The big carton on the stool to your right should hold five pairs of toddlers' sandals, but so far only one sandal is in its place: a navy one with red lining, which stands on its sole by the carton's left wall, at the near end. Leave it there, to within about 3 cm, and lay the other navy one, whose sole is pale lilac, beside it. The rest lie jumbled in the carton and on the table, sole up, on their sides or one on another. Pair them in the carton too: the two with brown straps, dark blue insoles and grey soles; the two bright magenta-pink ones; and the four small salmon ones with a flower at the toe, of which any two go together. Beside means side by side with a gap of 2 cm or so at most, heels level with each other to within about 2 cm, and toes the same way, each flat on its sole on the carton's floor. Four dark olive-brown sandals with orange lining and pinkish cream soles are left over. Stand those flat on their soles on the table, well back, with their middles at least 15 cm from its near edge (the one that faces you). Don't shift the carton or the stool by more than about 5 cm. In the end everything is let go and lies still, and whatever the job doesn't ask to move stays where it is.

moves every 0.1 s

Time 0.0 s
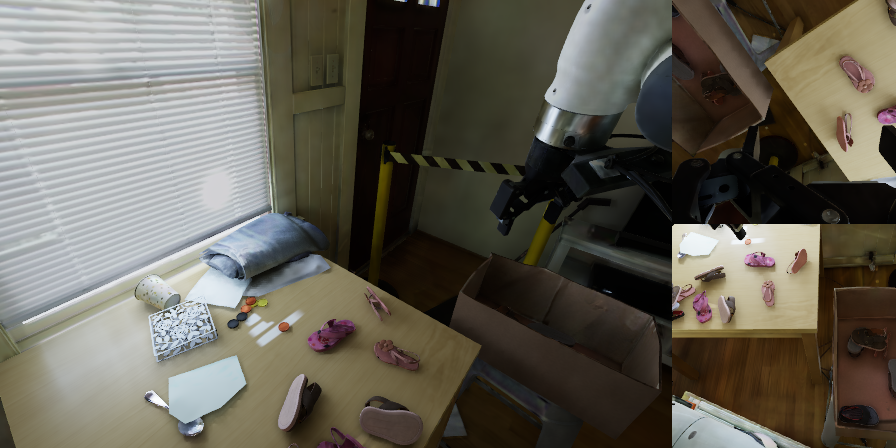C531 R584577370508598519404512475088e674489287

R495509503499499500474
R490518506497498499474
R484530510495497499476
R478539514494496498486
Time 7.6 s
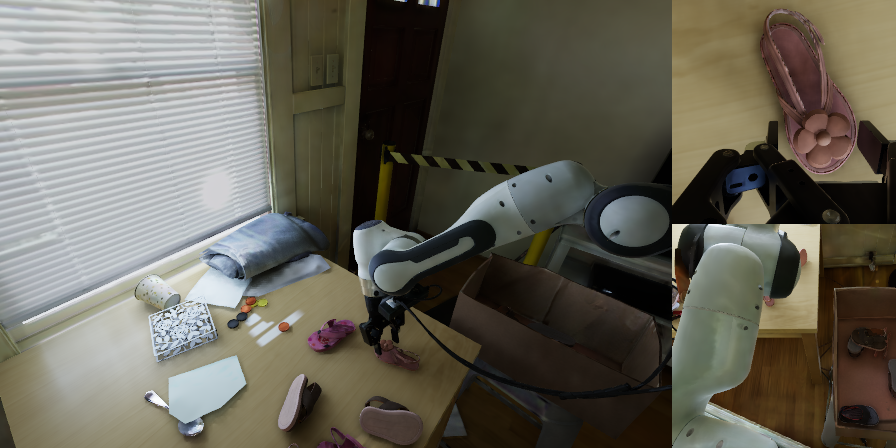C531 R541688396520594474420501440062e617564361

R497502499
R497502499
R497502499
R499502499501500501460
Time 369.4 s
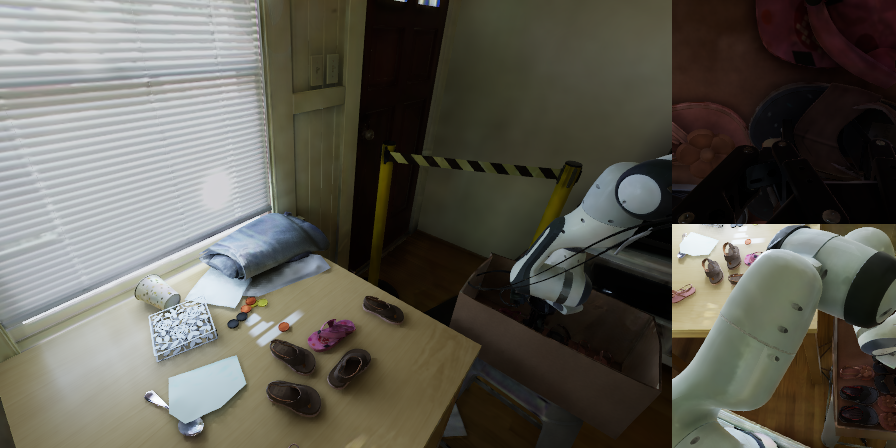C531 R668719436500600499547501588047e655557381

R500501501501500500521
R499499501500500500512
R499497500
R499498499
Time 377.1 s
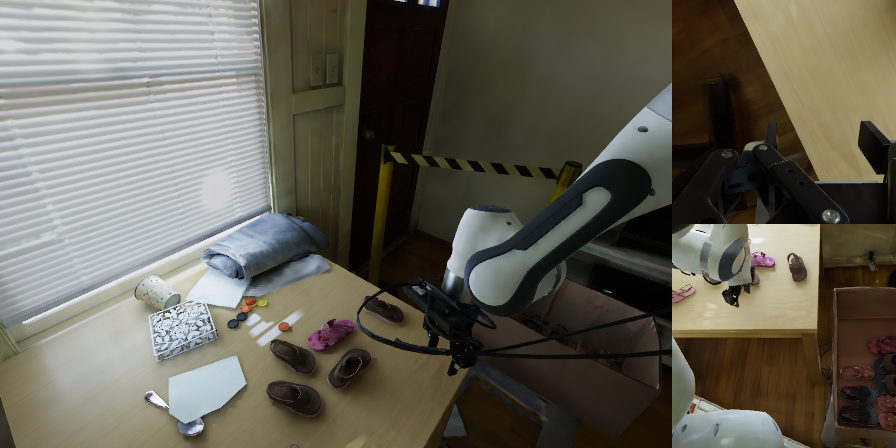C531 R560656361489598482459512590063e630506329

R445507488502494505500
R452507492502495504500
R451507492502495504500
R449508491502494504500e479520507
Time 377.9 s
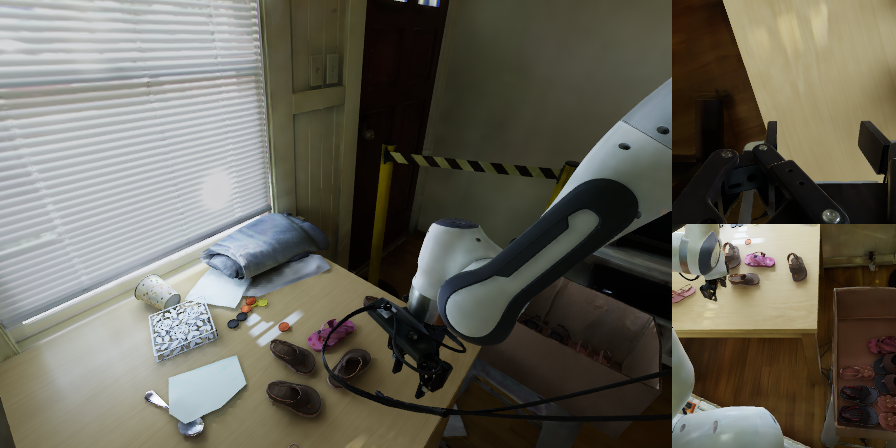C531 R540657349487597482447509585063e623511328

R444509484500494505500
R451509488500495504500
R450510486500495504500
R449510486500495504500
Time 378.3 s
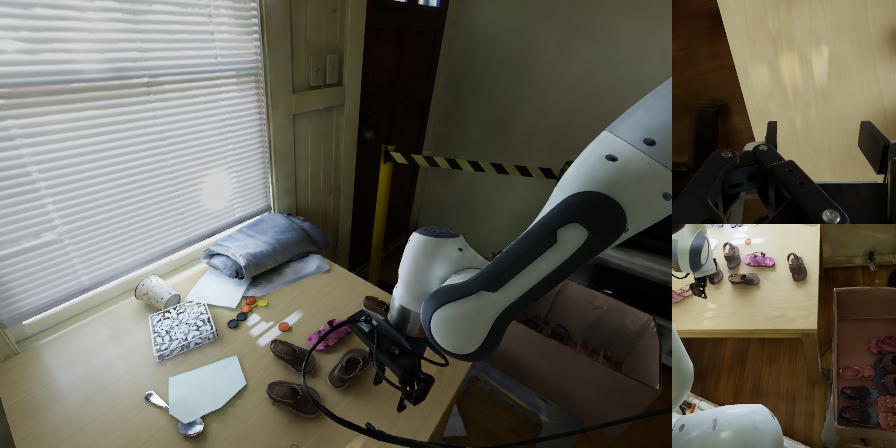C531 R530658343486597481442507581063e618515326

R444510483500495504500
R451510487500496503500
R450511486500496503500
R449513485500495504500
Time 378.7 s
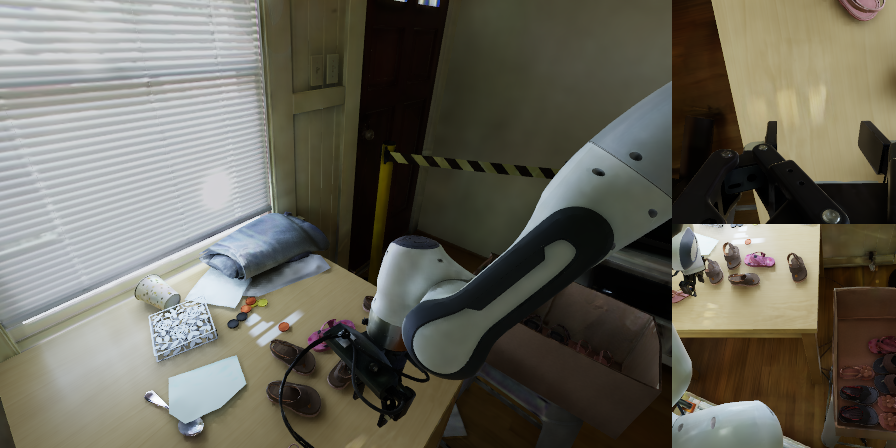C531 R519659336485597480437506578063e614519325

R445513483500495504500
R452513487499496504500
R450514486499496504500
R448515485499495504500
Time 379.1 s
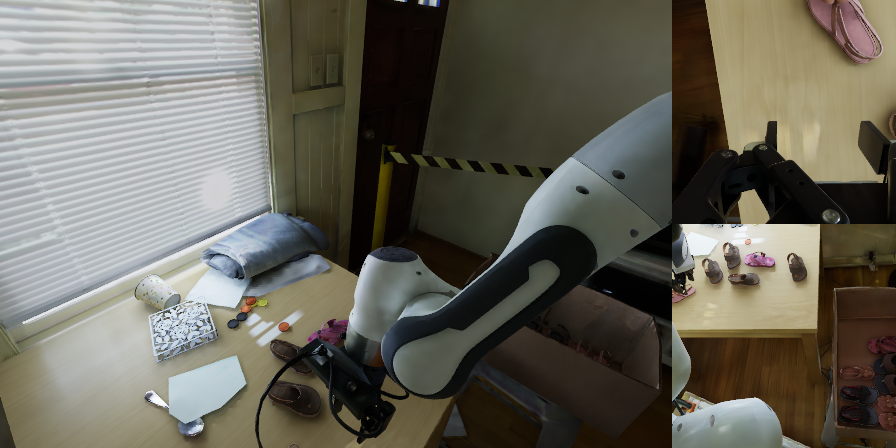C531 R509660330484597479433505574063e609525323

R444515483500494504500
R451514486500496504500
R450515485500496504500
R451515485499496504500
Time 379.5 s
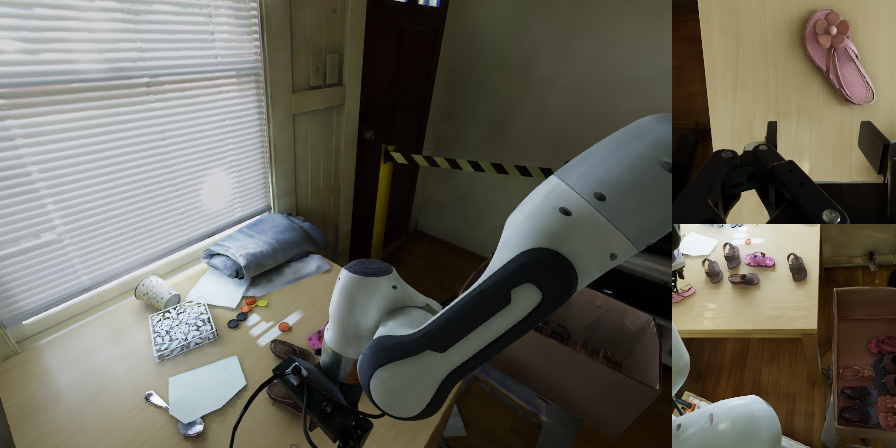C531 R499662324484596478428504570063e604531321

R451515486499496504500
R457514490499497504500
R461513493499498504500
R465512494499498503500
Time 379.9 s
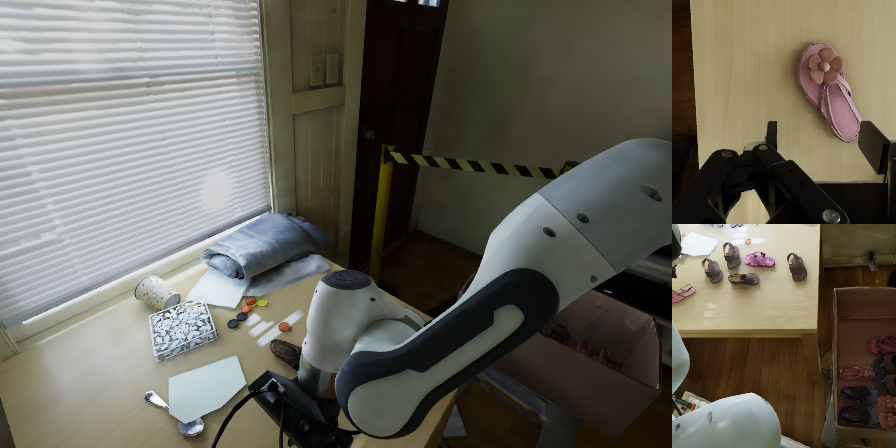C531 R491664319483596478425502566063e601538319

R468511495499499503500
R471510496500499503500
R474510497500499503500
R477510499
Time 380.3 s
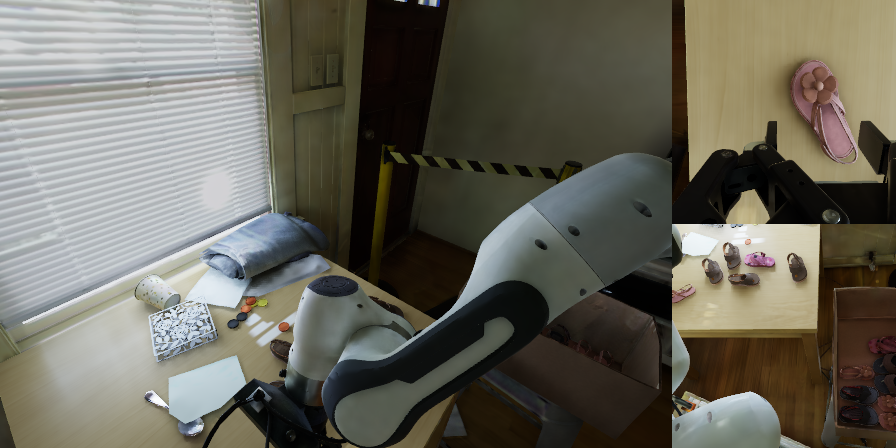C531 R487664317483596477424502565063e599542318

R478510500
R479509500499500503500
R479509500
R481509500
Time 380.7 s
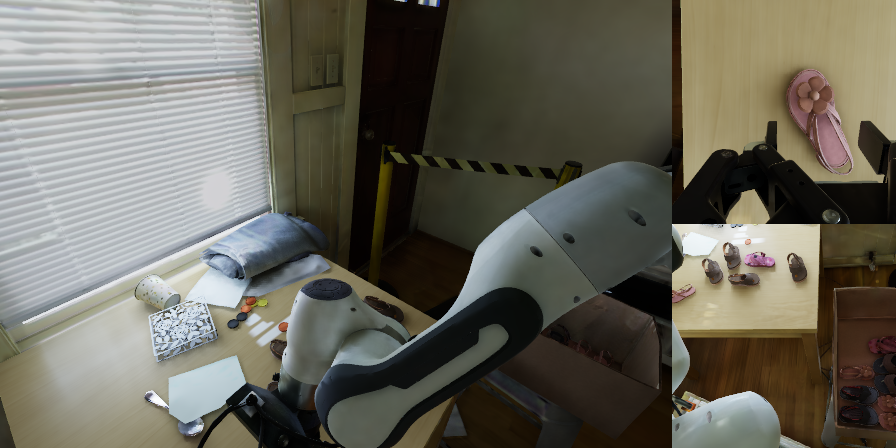C531 R484665316482596477423501564063e598544318

R483509501
R485508502
R487508503
R487507503
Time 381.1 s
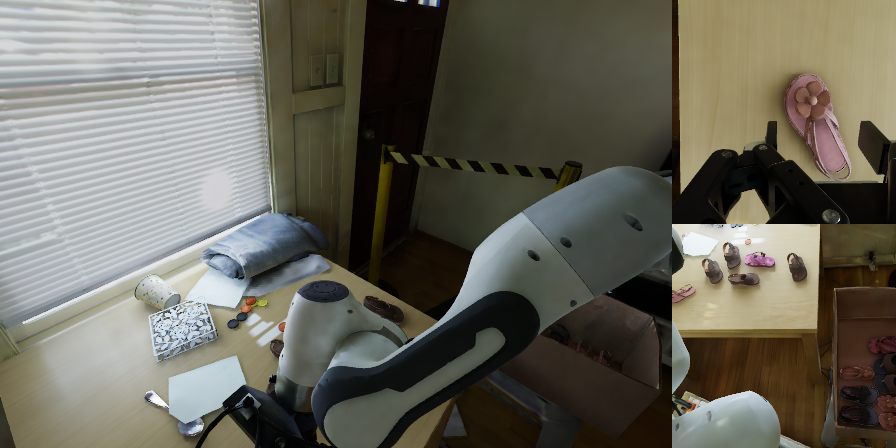C531 R483665315482596477423501564063e598546318

R488507503
R489506503
R491504502
R493500502
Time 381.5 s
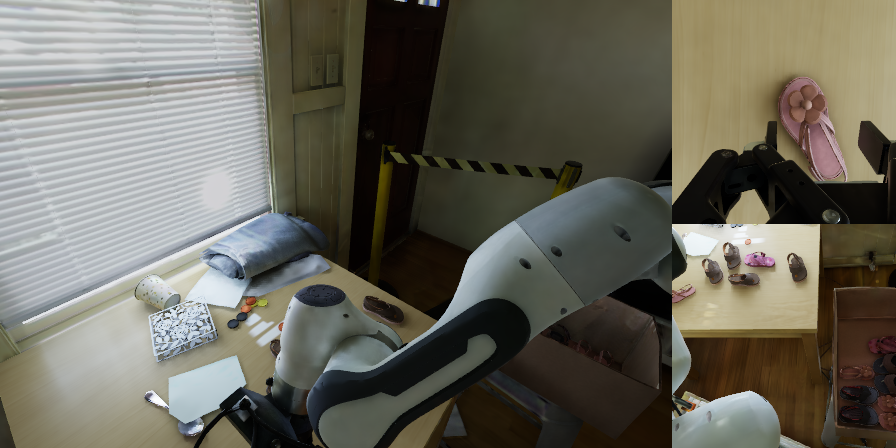C531 R481668315481595477423500564063e597549318

R496498502
R498497501
R501497501
R502499500
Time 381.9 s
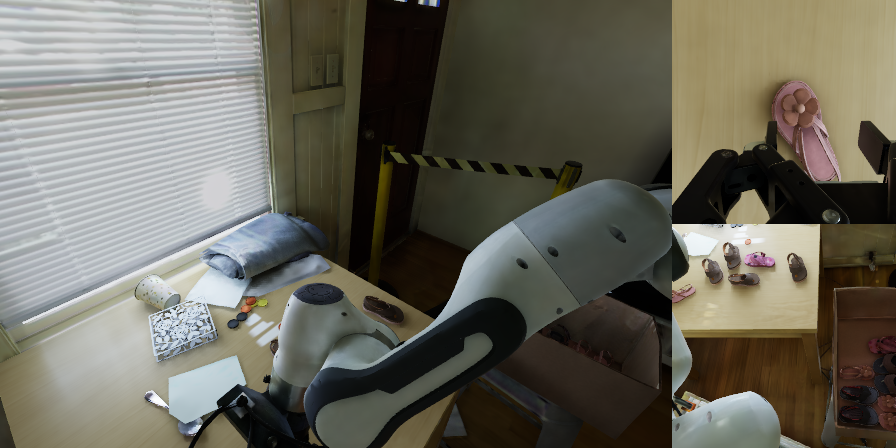C531 R480667316480595476424500564063e596550318

R503499500
R503500499
R503500499
R503500499
R503500500
R503500500
R503500500
R502499500
R502498500
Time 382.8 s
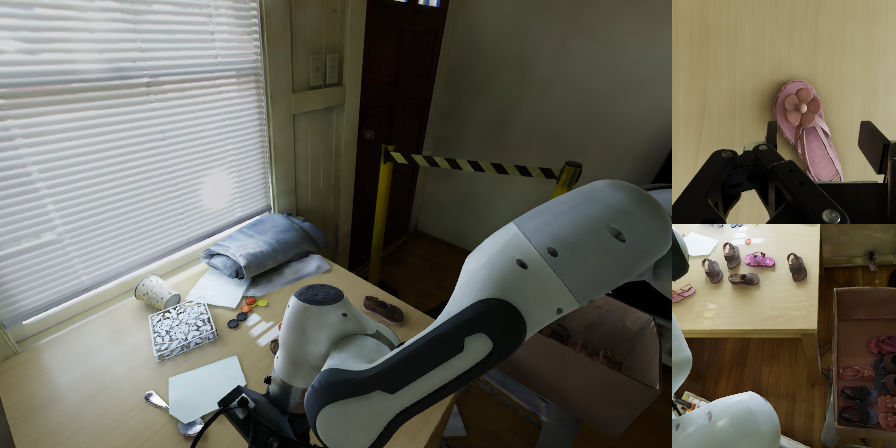C531 R480667316480595476423500564063e596550318

R501498500
R501498500
R501498501
R501498501
R500506499500499500500
R499515497500498500500
R497526495
R495536493500496500500
R492539492500497501500
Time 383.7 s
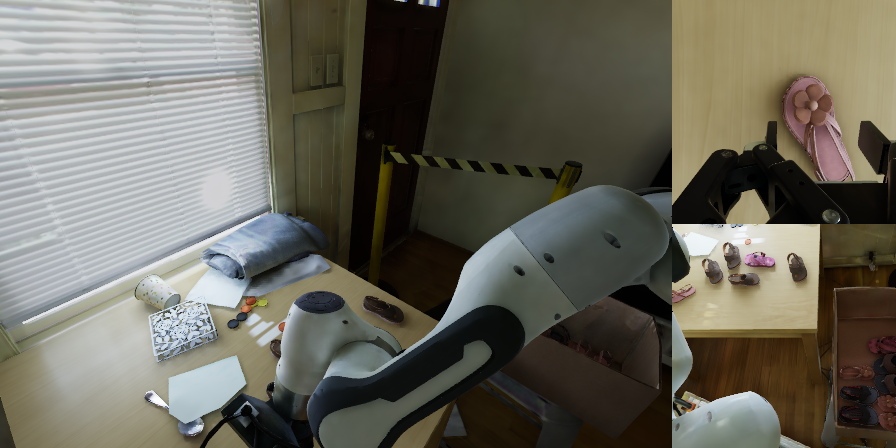C531 R482672315483596476423502563063e596551318

R488538493500497502500
R484534494501498503500
R482530495501498503500
R482524497501499504500
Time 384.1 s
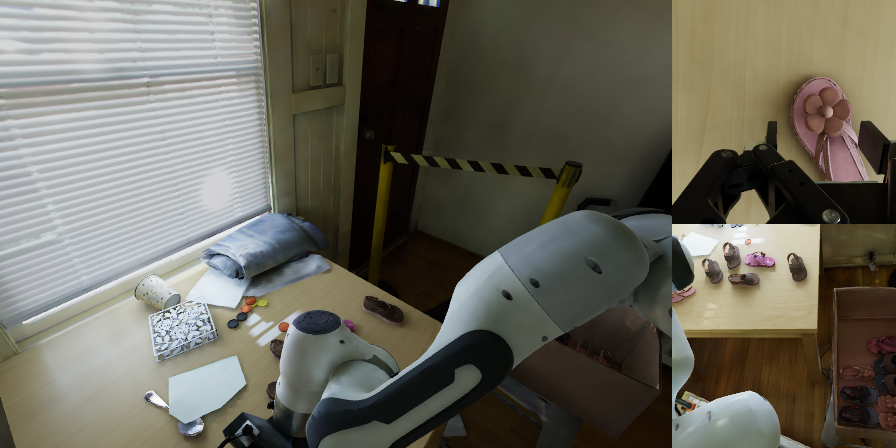C531 R482680313484596476422503562063e595558317

R483522498501499504500
R484520499501499504500
R484519499501499503500
R485519499501499503500
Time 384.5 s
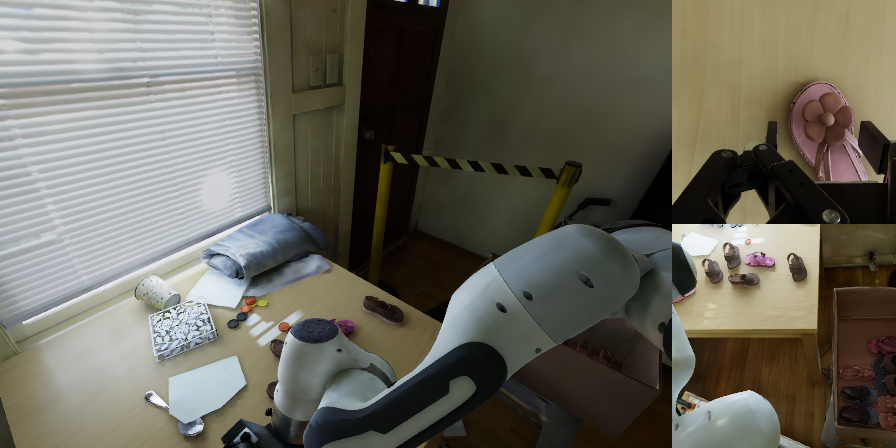C531 R481683312484596476422502562063e594562317

R486516499501499503500
R487517498
R488517498
R488516498
